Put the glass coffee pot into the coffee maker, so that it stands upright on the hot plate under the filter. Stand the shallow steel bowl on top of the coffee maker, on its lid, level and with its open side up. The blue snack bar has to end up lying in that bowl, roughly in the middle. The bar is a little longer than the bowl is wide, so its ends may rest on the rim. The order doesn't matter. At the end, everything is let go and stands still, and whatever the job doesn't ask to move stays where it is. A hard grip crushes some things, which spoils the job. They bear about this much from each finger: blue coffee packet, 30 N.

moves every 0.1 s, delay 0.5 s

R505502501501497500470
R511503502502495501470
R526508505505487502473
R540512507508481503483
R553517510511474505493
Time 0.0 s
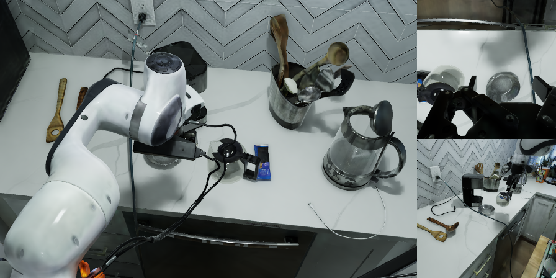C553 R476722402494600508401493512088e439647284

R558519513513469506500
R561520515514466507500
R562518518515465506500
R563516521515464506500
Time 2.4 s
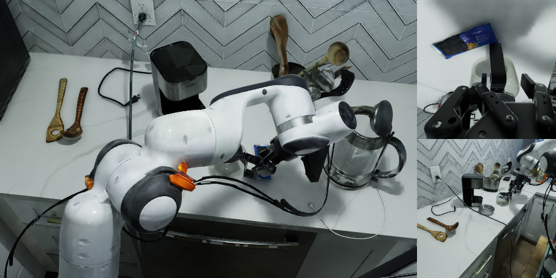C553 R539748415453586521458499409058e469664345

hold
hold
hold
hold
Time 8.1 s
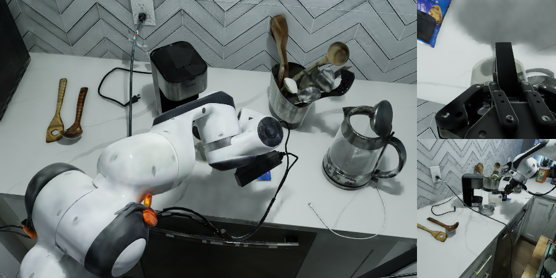C553 R510751427473585546414501448027e453648318

R504481506502503501490
R504482506
R503486505
R502491504
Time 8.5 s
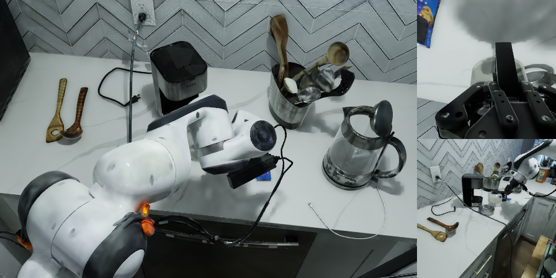C553 R509751426474584547413500451027e453647314

R501498502
R500502501
R500504500
R500504500
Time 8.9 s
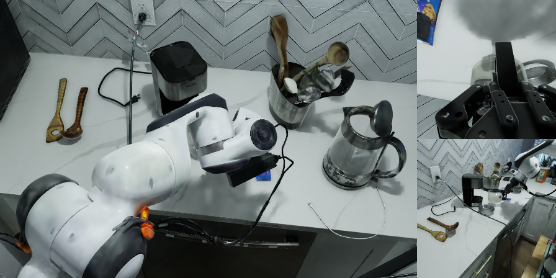C553 R510746427474583550411500453027e453647313

R500504500
R500503500
R500503500
hold
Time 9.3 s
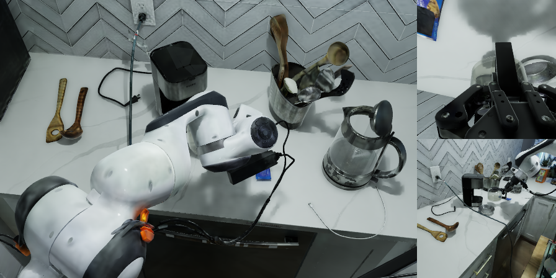C553 R510745428475583550411501454027e453647312

hold
hold
R501498501
hold
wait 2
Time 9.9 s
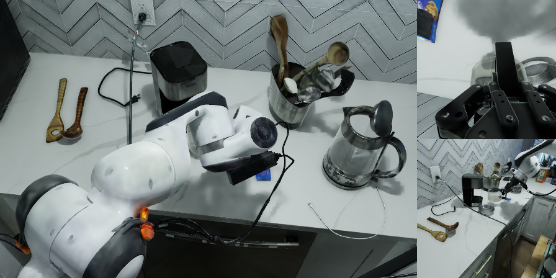C553 R510746427474583549411500454027e453647313

hold
hold
R498501505499500499490
R495501510
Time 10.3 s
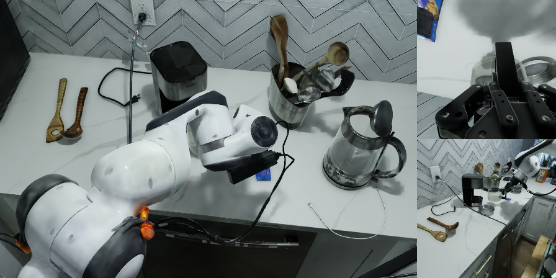C553 R510746428474583549411500453027e453647313

R488501523498501499490
R482501535497502498490
R483501535497502498490
R483502540498502498490
R485503541499502497490
R488503538500503498490
R486503542501503498490
